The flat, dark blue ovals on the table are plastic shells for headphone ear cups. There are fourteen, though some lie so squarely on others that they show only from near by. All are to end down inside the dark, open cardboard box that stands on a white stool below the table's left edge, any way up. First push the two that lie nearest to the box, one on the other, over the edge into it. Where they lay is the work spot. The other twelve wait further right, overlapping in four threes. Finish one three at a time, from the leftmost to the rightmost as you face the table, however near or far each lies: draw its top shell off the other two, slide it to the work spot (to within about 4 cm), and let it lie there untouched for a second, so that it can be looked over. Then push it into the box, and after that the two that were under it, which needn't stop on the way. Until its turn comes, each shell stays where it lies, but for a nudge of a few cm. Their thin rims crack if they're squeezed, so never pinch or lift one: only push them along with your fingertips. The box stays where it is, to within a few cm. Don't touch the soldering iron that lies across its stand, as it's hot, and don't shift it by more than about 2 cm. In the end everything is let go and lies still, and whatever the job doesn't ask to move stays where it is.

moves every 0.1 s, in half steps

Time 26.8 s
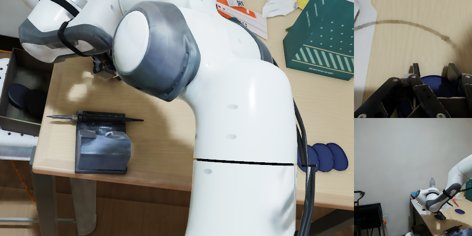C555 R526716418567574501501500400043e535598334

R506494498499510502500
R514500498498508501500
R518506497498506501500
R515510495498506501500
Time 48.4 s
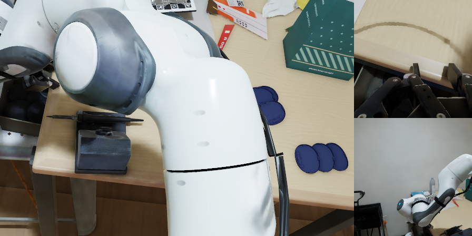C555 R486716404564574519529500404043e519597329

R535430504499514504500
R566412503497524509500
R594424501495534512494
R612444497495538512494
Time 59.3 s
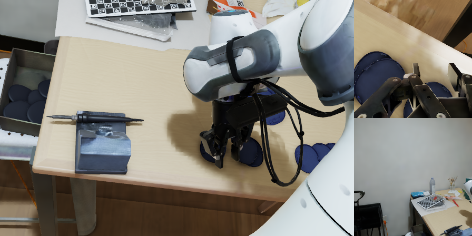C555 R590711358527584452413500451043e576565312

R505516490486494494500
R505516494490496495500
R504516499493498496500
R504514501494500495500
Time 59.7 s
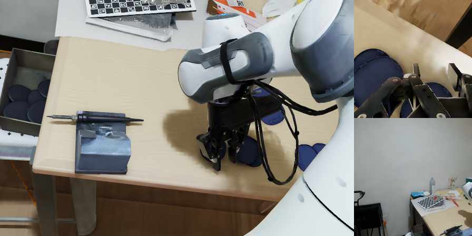C555 R589714358529582450414500449043e576567314

R506510500494500495500
R506504498494500495500
R505500496495500497500
R507498496495500497500
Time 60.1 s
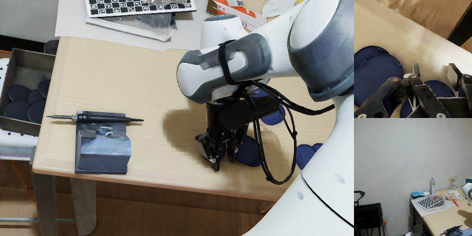C555 R589716358529582450414500449043e576569316

R506496494495500497500
R506496494495500497500
R505498494
hold
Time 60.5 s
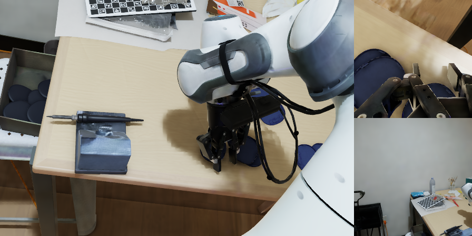C555 R590715358530580449414500449043e576569316

hold
hold
hold
hold
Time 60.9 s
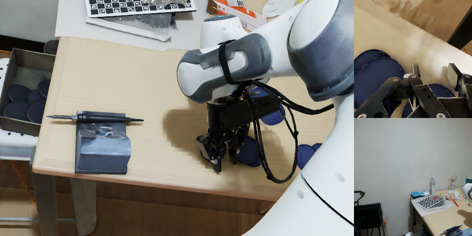C555 R590715357530580448414500449043e576569316

hold
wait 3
R499506502
R497518505
R493526519500498500500
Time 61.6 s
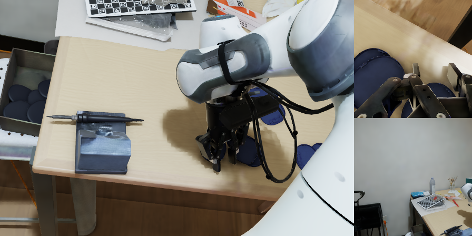C555 R590716358530580448414500449043e576570316

R488532531500496500500
R484532545500494500500
R479532554501492502500
R473536563501486502500
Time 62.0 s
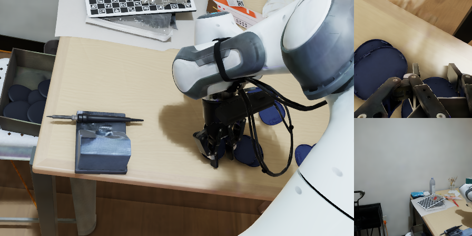C555 R589717361532579448415501448043e576573319

R466536575501480502500e481550541
R454536596499474502500
R447540600499470504500
R442538599499466504500
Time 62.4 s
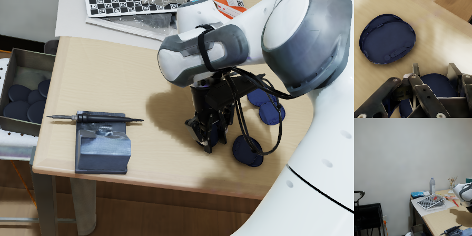C555 R585716372540578452421502438043e572577323

R440544598499464504500
R452536575500474506500
R447540573498472507500
R444544576498470507500
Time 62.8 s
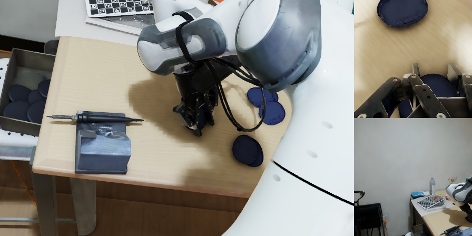C555 R578716383547577457431502428043e567581327

R454546562498476507500
R441544568498472507500e462556533
R426544585497462505500
R431546569497470505500
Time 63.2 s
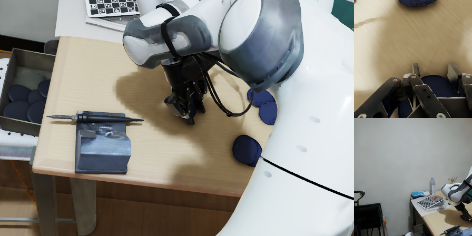C555 R572716391552577463441501420043e563585330

R428548566499470504500
R429552563497468505500
R443550553498474507500e463554524
R426550564497468505500
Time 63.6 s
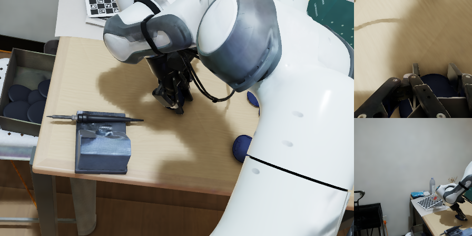C555 R565716398557576469451501413043e557589332

R413548564497466505500
R428552551499472504500
R423554549498472507500
R418556548498472507500
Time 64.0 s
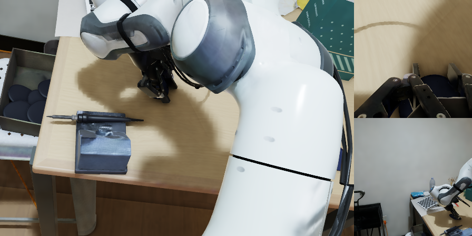C555 R556716405562574476463501407043e551593334

R433554539498476507500
R420548541498474507500
R410542542498472507500
R424540533499476509500
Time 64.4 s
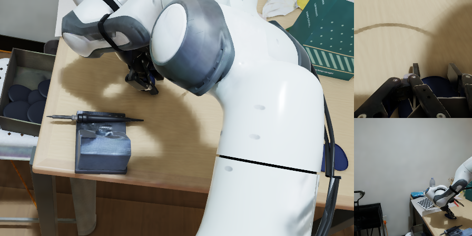C555 R548716410565574482472501404043e545596335

R418536531499476509500e462536505
R405534537498470507500
R402532534498472507500
R406530529498474507500
